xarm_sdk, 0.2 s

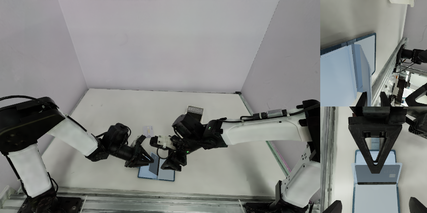R 163 -2 102, 6 62 -78, 100 -8 1, 79. L 171 60 56, -6 -88 -48, -4 -47 88, 16. Camera -183 19 664, 76 0 -65, 2 -100 2
right.set_servo_cartesian([162.9, -1.8, 102.0, 179.2, -38.5, 85.9])
right.set_gripper_position(717)
left.set_servo_cartesian([171.5, 59.9, 55.6, 118.5, -0.5, -4.2])
left.set_gripper_position(143)

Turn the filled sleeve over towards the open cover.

right.set_servo_cartesian([166.5, -39.6, 109.3, 179.8, -33.9, 85.4])
right.set_gripper_position(592)
left.set_servo_cartesian([169.3, 61.9, 57.9, 119.4, 0.5, -4.2])
left.set_gripper_position(244)
